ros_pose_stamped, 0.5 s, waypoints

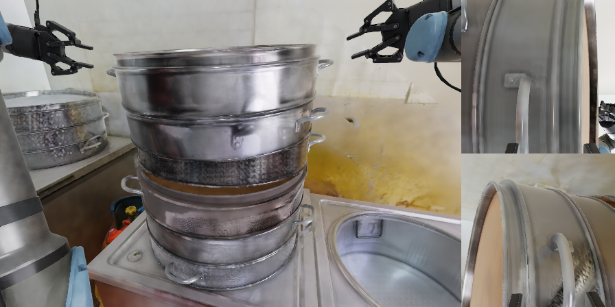R 699 -154 602, 42 84 -34, 12 -43 -90, 43. L 560 548 575, 42 -88 -23, 2 -24 97, 44. Camera 9 -24 581, 88 25 -40, 27 -96 0
right_pose: {position: {x: 0.6995, y: -0.1537, z: 0.6018}, orientation: {x: -0.817, y: 0.069, z: -0.215, w: 0.531}}
right_gripper: {position: 0.0431}
left_pose: {position: {x: 0.5599, y: 0.5483, z: 0.5755}, orientation: {x: 0.771, y: 0.138, z: 0.163, w: 0.600}}
left_gripper: {position: 0.0441}

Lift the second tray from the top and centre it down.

right_pose: {position: {x: 0.6995, y: -0.1536, z: 0.6017}, orientation: {x: -0.817, y: 0.070, z: -0.214, w: 0.531}}
right_gripper: {position: 0.0433}
left_pose: {position: {x: 0.7233, y: 0.5329, z: 0.4727}, orientation: {x: 0.818, y: 0.056, z: 0.249, w: 0.515}}
left_gripper: {position: 0.0438}
